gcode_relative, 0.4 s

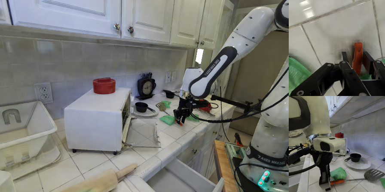R 367 -182 17, 6 -6 -100, 71 70 0, 31. Camera 348 647 435, 29 -90 -31, -94 -33 6

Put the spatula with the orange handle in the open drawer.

G91 G1 X-0.3 Y0.1 Z-0.5 A0.0 B0.2 C0.0 S0.0
